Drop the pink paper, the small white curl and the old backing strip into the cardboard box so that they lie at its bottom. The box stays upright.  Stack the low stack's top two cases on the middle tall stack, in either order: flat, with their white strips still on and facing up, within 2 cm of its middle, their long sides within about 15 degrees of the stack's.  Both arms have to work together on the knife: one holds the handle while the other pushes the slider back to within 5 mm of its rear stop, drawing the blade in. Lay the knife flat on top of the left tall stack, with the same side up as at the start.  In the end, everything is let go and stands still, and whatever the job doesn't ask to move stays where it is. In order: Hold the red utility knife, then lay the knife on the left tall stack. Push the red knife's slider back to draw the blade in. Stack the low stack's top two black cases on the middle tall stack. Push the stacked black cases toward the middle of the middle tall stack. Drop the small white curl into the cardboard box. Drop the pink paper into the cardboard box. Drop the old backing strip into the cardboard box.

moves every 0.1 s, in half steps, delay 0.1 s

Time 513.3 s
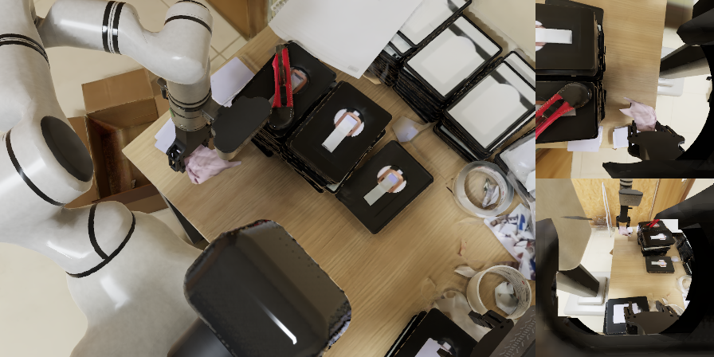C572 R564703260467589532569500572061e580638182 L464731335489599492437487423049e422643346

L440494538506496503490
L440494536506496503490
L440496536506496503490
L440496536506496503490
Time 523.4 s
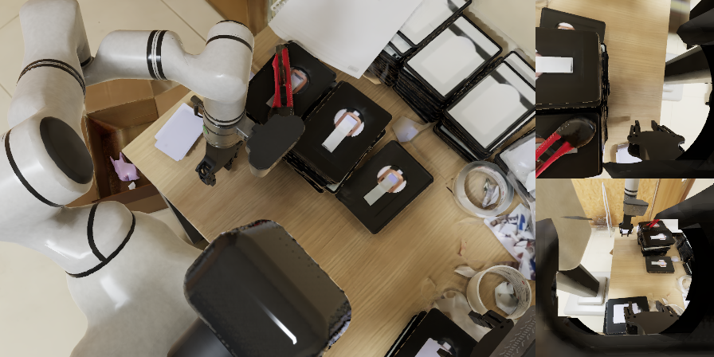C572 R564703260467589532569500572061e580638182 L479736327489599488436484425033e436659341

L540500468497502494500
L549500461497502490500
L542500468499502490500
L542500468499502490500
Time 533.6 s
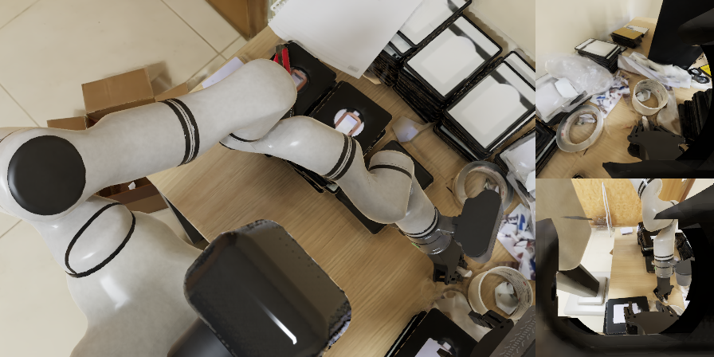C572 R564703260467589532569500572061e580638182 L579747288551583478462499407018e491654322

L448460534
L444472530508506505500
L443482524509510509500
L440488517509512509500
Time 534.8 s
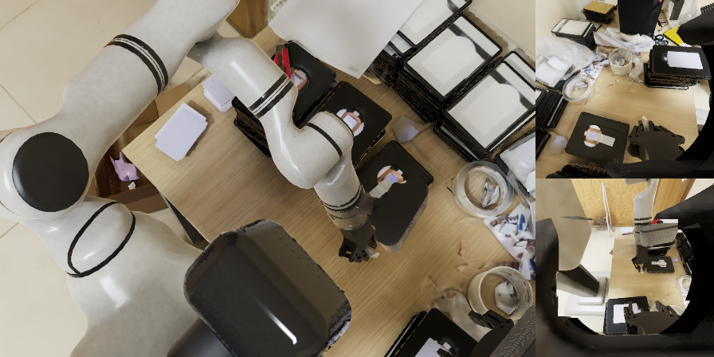C572 R564703260467589532569500572061e580638182 L537738295530593481444501417018e476639344

L434492511507512511500
L434492517507510511500
L436494519507512509500
L439494525507510511500
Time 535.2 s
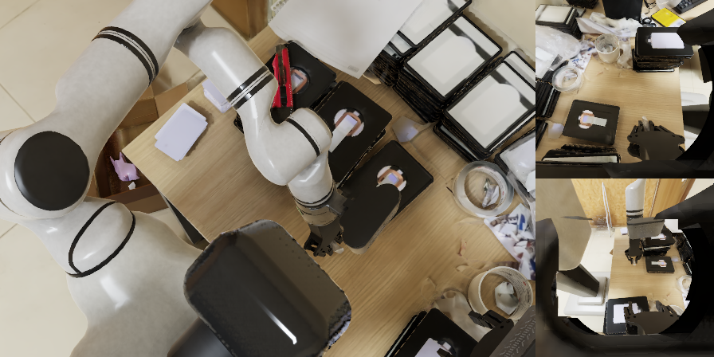C572 R564703260467589532569500572061e580638182 L523737298521596483436500423018e472637347

L438494529505508511500
L442494534503504512500e460496516
L441496538500500514500e458500515
L441500540500498514500
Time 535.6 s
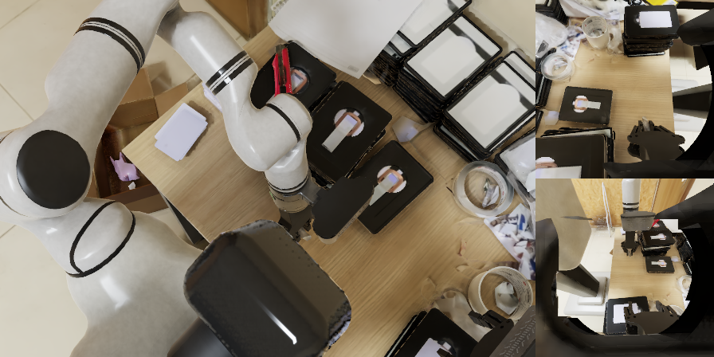C572 R564703260467589532569500572061e580638182 L510736303511598485433497426018e466634350

L443498544500498514500
L447498546501498512500
L448498551503498512500
L446498550502498514500
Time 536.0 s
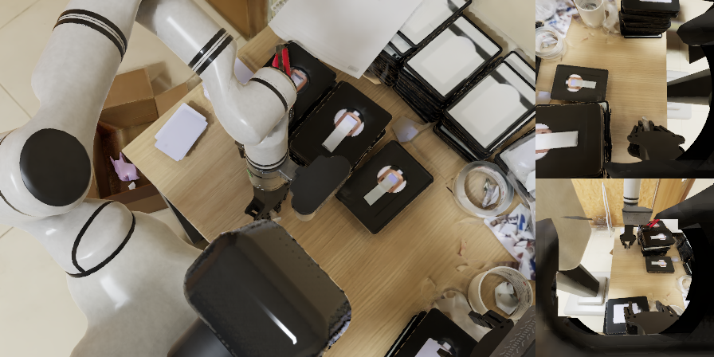C572 R564703260467589532569500572061e580638182 L498736312502599486433490426018e458632352

L448498549500498514500e463494506
L446498548500498514500e459498506
L443500546500498514500
L443498544503498508500
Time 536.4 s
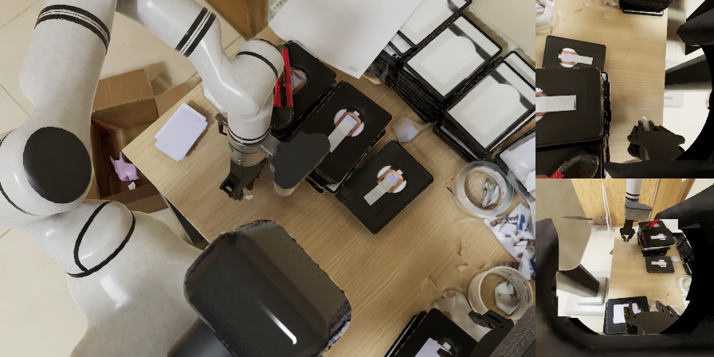C572 R564703260467589532569500572061e580638182 L486736321491599486435484426018e451630354

L445498544508496505500
L443498544510496503500
L445498544510498501500
L443498544508498501500
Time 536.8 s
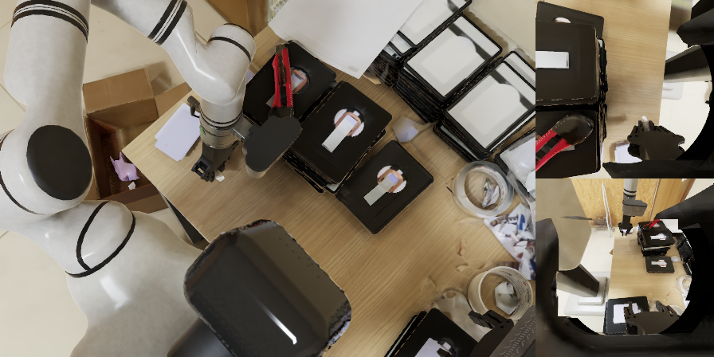C572 R564703260467589532569500572061e580638182 L473736329487599491437485424018e443626354

L443498544508496501500e444490494
L443498544510496503500e445492492
L437500541510498505500
L441498540510498503500
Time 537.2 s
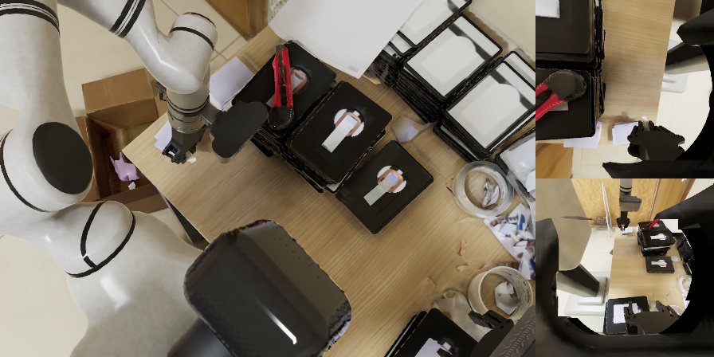C572 R564703260467589532569500572061e580638182 L461736338485599497439488422018e432623353

L441498542510496503500
L441498542508498503500
L441500544508498501500
L443502546510496501500
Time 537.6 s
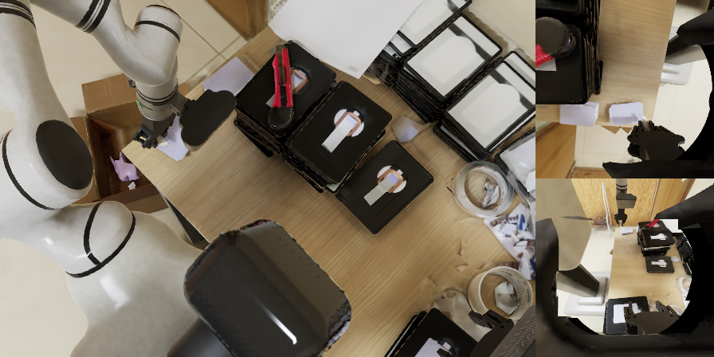C572 R564703260467589532569500572061e580638182 L448736345483598502440491421018e424619350

L442504548510496503500e462496482
L447508546510498503500e464502484
L443512544508496505500
L449516547506496503500
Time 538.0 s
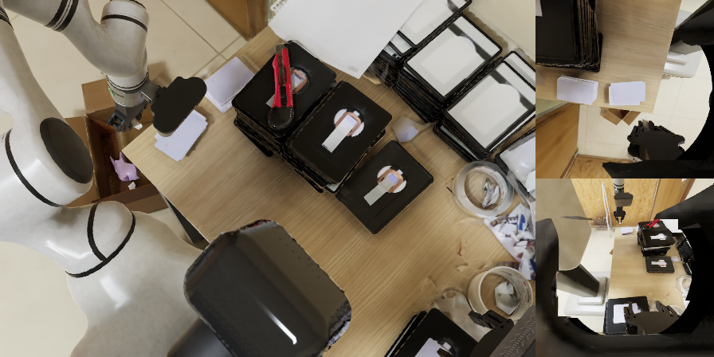C572 R564703260467589532569500572061e580638182 L436738354480598508442495419018e417618347

L452516551506496501500
L452520549506496503500
L454524549504496502500
L461528546504496500500
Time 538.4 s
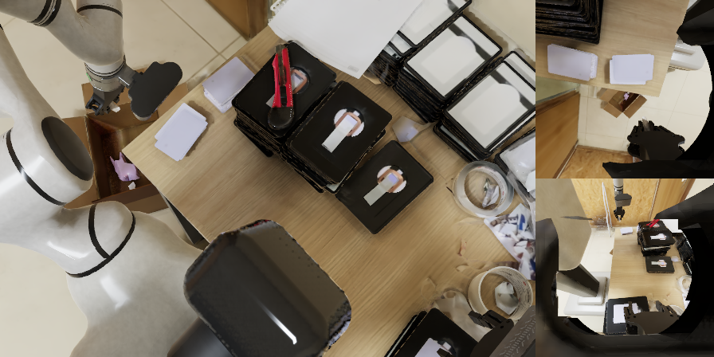C572 R564703260467589532569500572061e580638182 L425741364477597511444497417018e413618345

L461530544504496500500e487530492
L463530544504498502500e489534493
L459532544504494502500
L467530541
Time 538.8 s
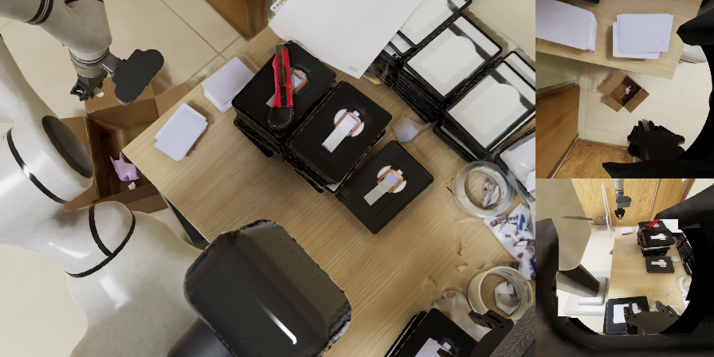C572 R564703260467589532569500572061e580638182 L415747374475596514446498416018e412623344

L474524535502496498500
L481520526
L492514515
L496510514502498500500
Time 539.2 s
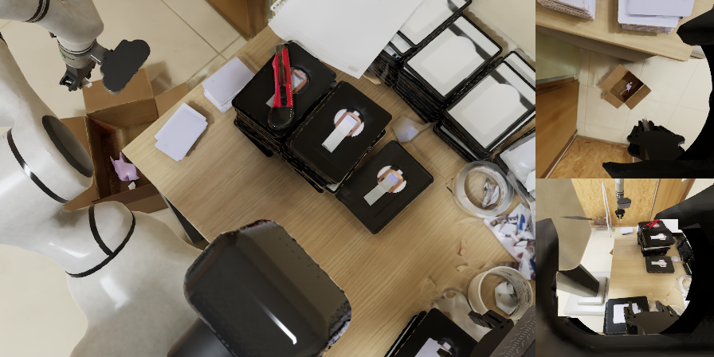C572 R564703260467589532569500572061e580638182 L409751380474595515448499415018e412628344

L496510518
L496510520
L498510514
L501508512
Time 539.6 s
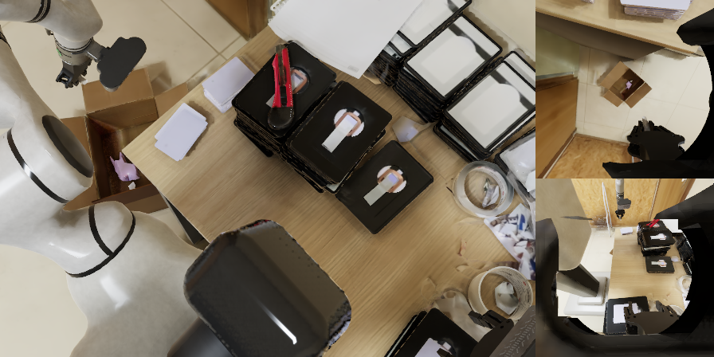C572 R564703260467589532569500572061e580638182 L406753383473595515448499415018e412630344

L499508512
L498506514502498498500
L499508512
L501506508
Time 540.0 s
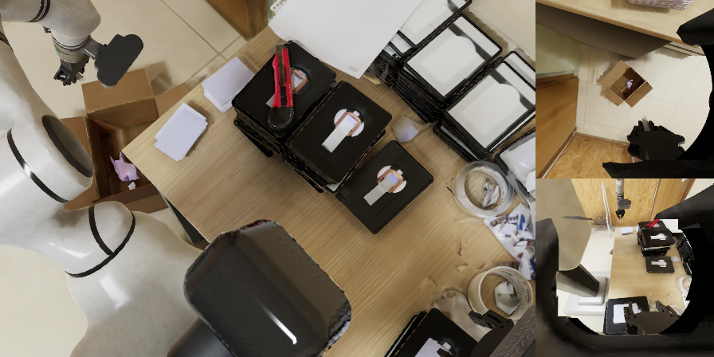C572 R564703260467589532569500572061e580638182 L404754385473595515449499414018e412632344

L506502505
L508500505
L508500505
L506500505
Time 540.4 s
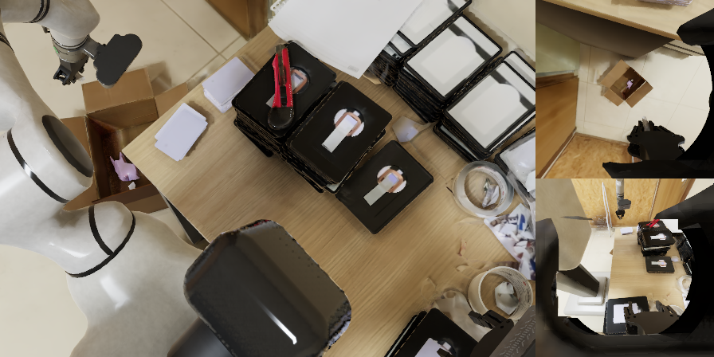C572 R564703260467589532569500572061e580638182 L404754385473595515449499414018e412633344

L506500505
L506500503
L504500502
hold
hold
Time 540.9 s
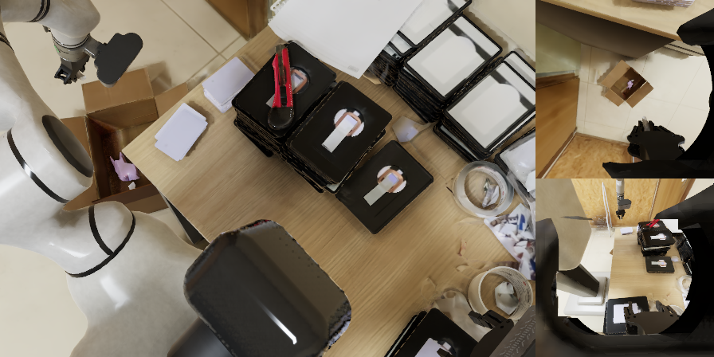C572 R564703260467589532569500572061e580638182 L404754385473595516449500414018e412633344

hold
L502500500500500500525
L502500500500500500525
L500500500500500500517
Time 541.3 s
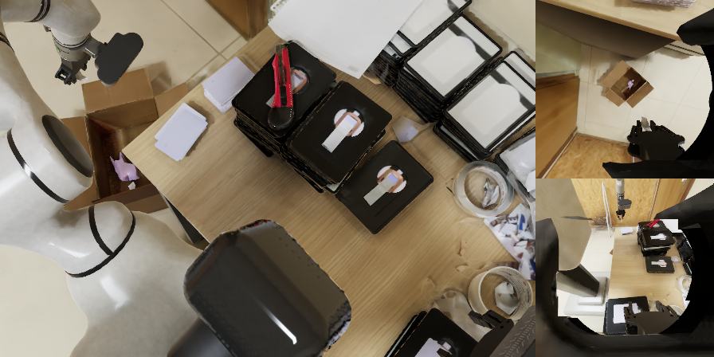C572 R564703260467589532569500572061e580638182 L405754386473595516449500414033e412633344

hold
hold
hold
hold
